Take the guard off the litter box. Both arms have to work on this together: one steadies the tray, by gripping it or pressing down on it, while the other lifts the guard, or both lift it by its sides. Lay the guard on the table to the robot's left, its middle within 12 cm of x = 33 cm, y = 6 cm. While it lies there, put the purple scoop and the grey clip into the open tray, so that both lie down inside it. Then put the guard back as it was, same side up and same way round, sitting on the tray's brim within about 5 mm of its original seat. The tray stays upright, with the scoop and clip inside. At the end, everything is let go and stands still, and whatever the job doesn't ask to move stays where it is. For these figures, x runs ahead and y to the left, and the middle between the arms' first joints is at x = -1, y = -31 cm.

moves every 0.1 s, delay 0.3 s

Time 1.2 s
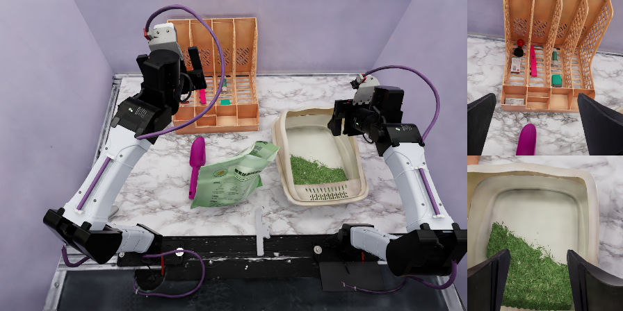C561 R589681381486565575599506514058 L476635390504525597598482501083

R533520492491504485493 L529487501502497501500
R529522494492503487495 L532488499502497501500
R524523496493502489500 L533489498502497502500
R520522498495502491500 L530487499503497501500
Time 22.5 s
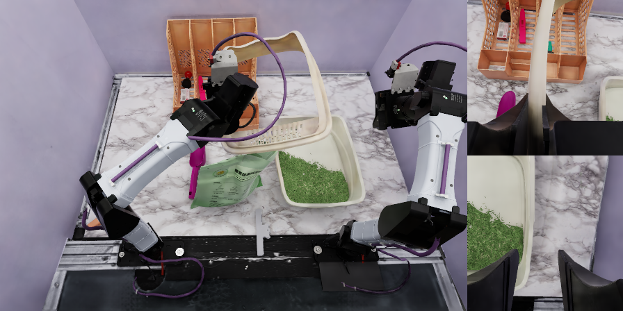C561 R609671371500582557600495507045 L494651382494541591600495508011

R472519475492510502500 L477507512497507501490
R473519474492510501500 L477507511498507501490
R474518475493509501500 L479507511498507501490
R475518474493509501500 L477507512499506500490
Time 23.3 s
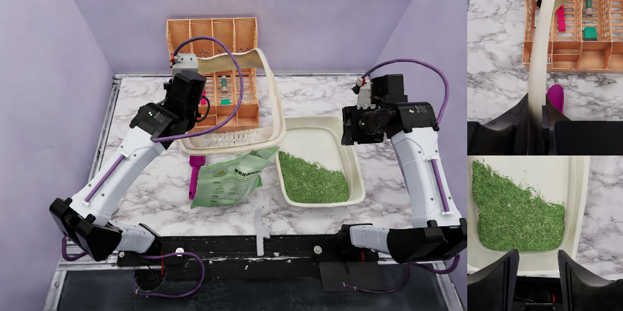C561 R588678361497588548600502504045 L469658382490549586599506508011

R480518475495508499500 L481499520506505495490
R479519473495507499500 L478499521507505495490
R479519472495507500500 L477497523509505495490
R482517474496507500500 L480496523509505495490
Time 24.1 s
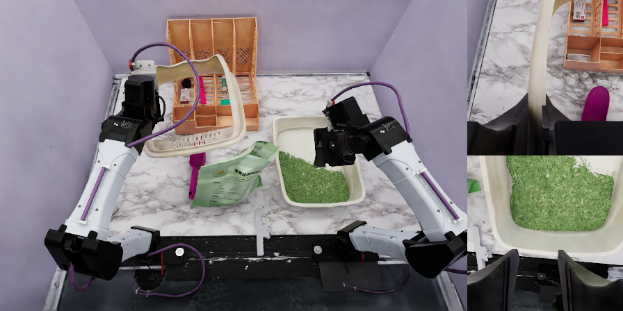C561 R569685346491591540600508505045 L444664383483551584599506516011

R486519472496507498500 L479500523511509497490
R489518475497507498500 L482499523511509497490
R488518474497506498500 L479499522511508499490
R489518475498507497500 L478499523511509501490
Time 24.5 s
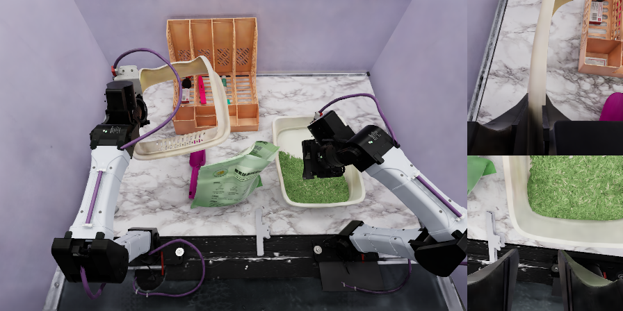C561 R560689338488593536599510506045 L433670383483550585598504518011

R490517477498507497500 L477498523510509501490
R488519476498507496500 L472498521510508503490
R489520478498508495500 L470498522510508504490
R490522479499508494500 L470502522508509504490
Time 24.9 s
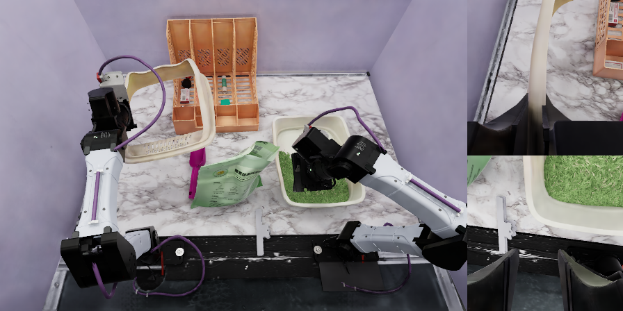C561 R553692328485594532599513508045 L422674383481549585598504520011

R489523478499508493500 L467506520507508505490
R488522480500509493500 L466507519506508506490
R487522481501509493500 L467506517507508506490
R486523482502509493500 L467509516507509506490
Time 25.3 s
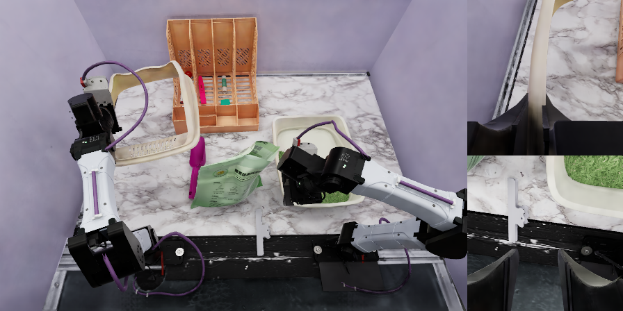C561 R546695320486595528599513507045 L410677383478546586597507522011

R484523482503509494500 L467513515507509506490
R484522485503509495500 L469515515507509506490
R481524484504510496500 L474521515506509506490
R479526483505510496500 L478524514507509506490
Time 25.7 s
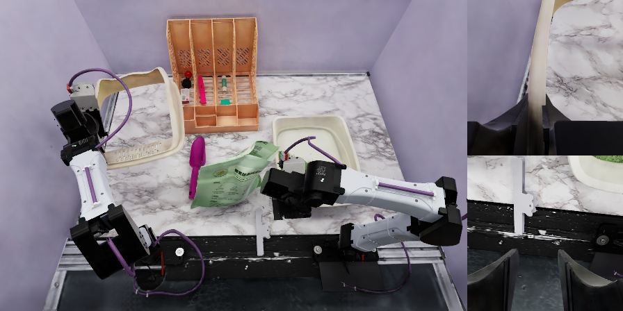C561 R539702310492597524600507504045 L396683381474545585596511524011

R480524485506509497500 L483522514507509505490
R482527486507508498500 L489520514508509505490
R484527490508508499500 L493513516508508504490
R486527491508507500500 L497509516509509504490
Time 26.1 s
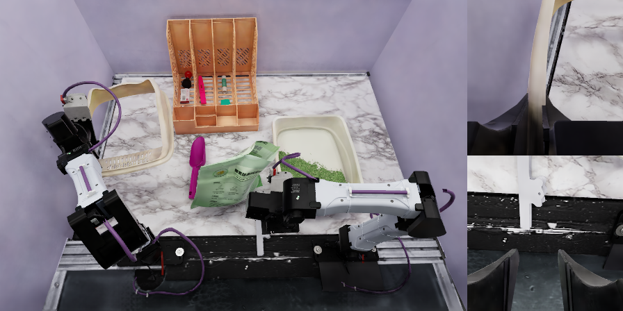C561 R534708303498597523600502501045 L390692380473546584596514524011

R492523496507506499500 L498504516508508503490
R498523500507506498500 L499503515508508502490
R502522504507505498500 L500502515507507502490
R505523504507504497500 L502503514506507501490
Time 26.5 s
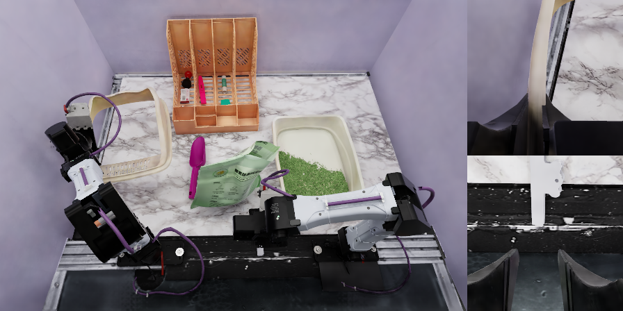C561 R527715297498597525600503497045 L388698379472544585596516523011

R507522504507503497500 L502504513505507501490
R506519505507502497500 L502503513505507501490
R507517506507502497500 L502502513505507501490
R508517508507502497500 L502501513505507500490
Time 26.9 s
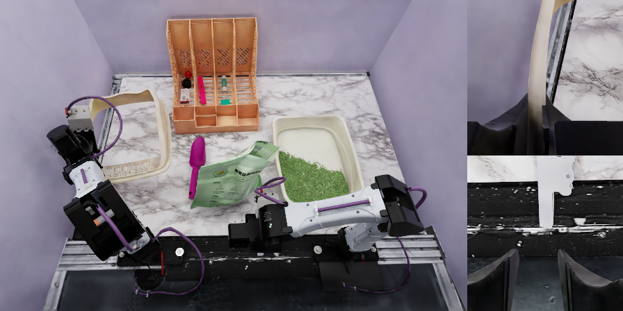C561 R526719296498597525600503494045 L387700380472543586596517523011

R510517508506502496500 L502499513505507500490
R511517508506501496500 L502499513505507500490
R510514508506501496500 L502499513505507500490
R510512508506501496500 L502499511504506500490
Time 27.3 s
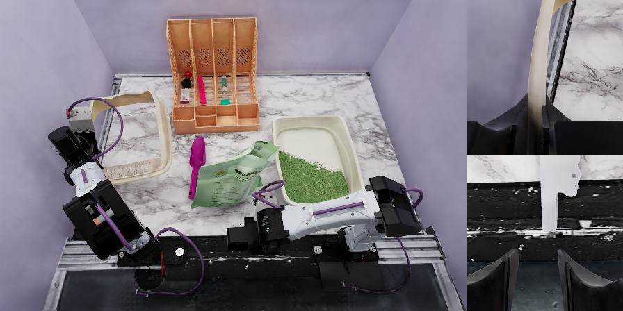C561 R525723296498597526600504494045 L387701380472542586596517523011

R510509508506501496500 L502496509504505500490
R511509508506501496500 L502493506504504501490
R511509508506501496500 L501494504503503501490
R512508509506501496500 L501496502
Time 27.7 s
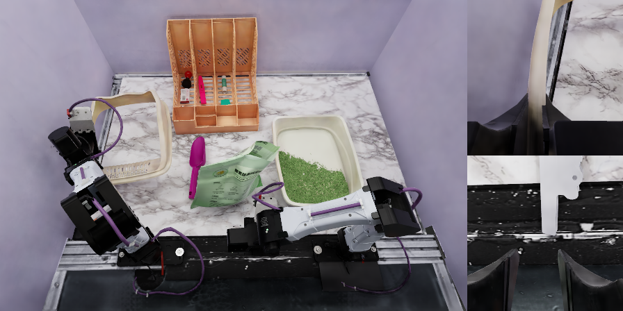C561 R524724296497597526600505494045 L388702382476541588597516519011

R510507508506501496500 L500500500
R506504505504501498500
R504501503503501498500 L499502499
R503500501 L499502499
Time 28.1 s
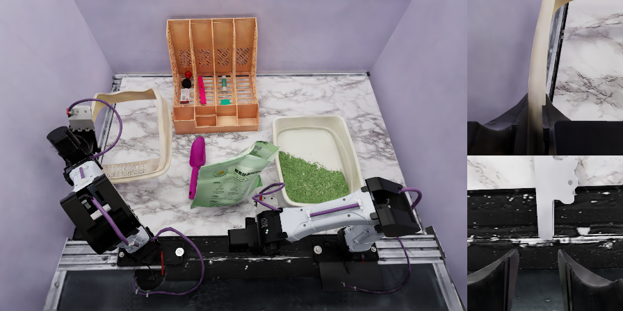C561 R526726297499596528600503493045 L388700383478538590597516517011

R502500500 L499502499
R502499500 L499502499
R502499499 L500501499
R502498499
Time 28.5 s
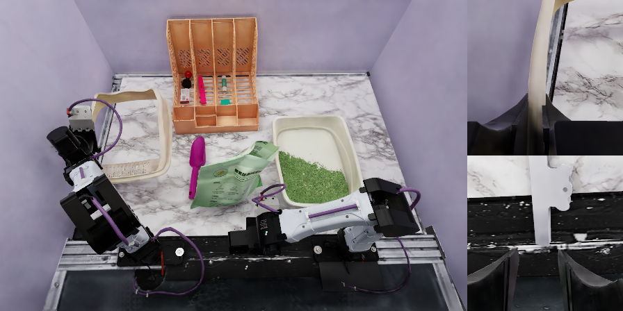C561 R527726298500595531600502492045 L388700383478538590597517517011

hold
hold
R499499499
R498499499
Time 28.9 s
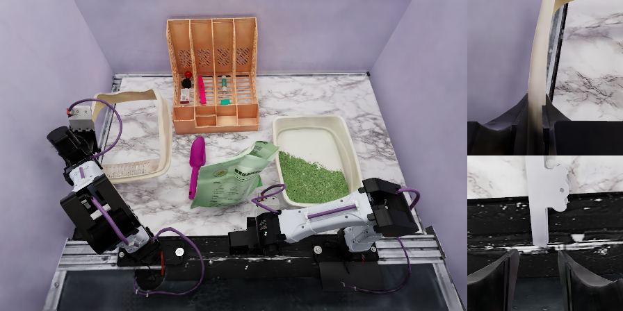C561 R528726298502595531600501492045 L388700383478538590597516517011

R498499499
R498499499
R498499499
R498499499
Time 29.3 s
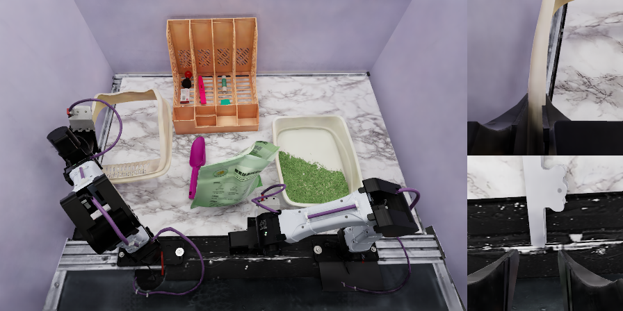C561 R528726298502595531600500492045 L388701383478539590597516517011

R498499499
R498499499
R498499499
R498502500
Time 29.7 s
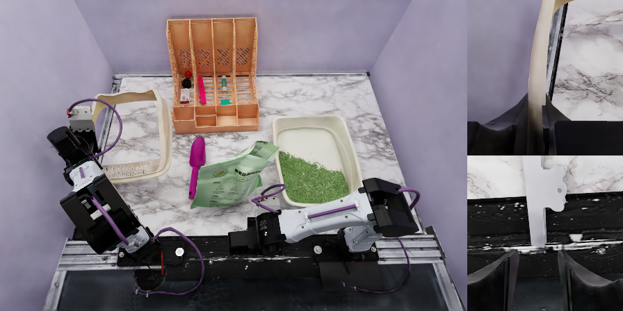C561 R528726298502595531600500492045 L388701383478539589597516517011

R498505501499499501500
R498506501
R498508501
R500511502
R501512502
R503515502500498499500
R503516503
